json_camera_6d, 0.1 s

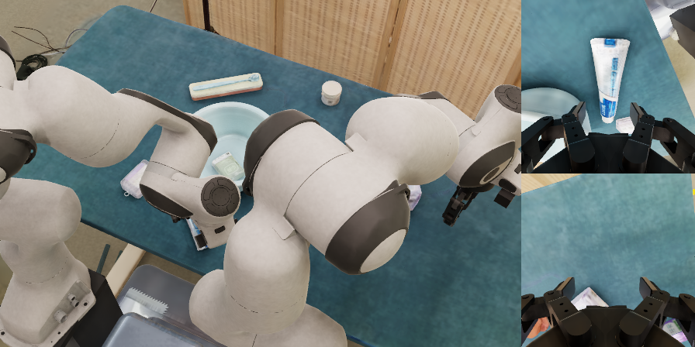R 405 68 1233, 0 57 82, -64 63 -44, 85. L -144 76 1361, -23 11 97, -89 37 -25, 60. Camera 1256, 0 -57 -82
{"right": {"position": [0.405, 0.068, 1.233], "rotation": [0.768, 0.526, -0.366, -0.641, 0.631, -0.437], "gripper": 0.085}, "left": {"position": [-0.144, 0.076, 1.361], "rotation": [0.387, 0.922, -0.013, -0.893, 0.372, -0.253], "gripper": 0.060}}

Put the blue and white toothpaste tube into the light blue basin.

{"right": {"position": [0.405, 0.068, 1.233], "rotation": [0.767, 0.527, -0.366, -0.641, 0.631, -0.436], "gripper": 0.085}, "left": {"position": [-0.153, 0.081, 1.392], "rotation": [0.388, 0.921, -0.016, -0.892, 0.371, -0.258], "gripper": 0.060}}
